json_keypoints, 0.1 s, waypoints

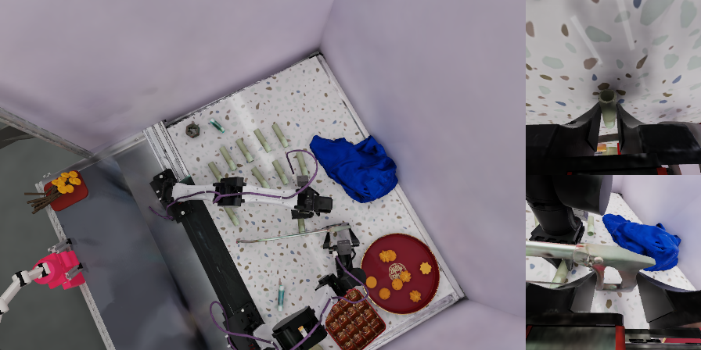R 461 -148 116, 44 89 -11, 88 -41 22, 70. L 382 -36 19, 2 -1 -100, 89 -46 2, 25. Camera 219 -13 1434, 9 13 -99, 84 -54 0
{"right": {"points": [408.1, -255.0, 129.2, 421.5, -129.6, 106.1, 501.3, -167.1, 125.7]}, "left": {"points": [379.0, -35.3, 138.8, 401.7, -46.8, 19.3, 361.6, -26.0, 18.3]}}

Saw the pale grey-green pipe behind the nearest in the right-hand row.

{"right": {"points": [408.3, -254.2, 111.3, 440.8, -137.9, 89.8, 484.7, -158.8, 101.8]}, "left": {"points": [379.1, -34.3, 135.1, 390.7, -39.7, 15.4, 373.0, -30.6, 14.9]}}
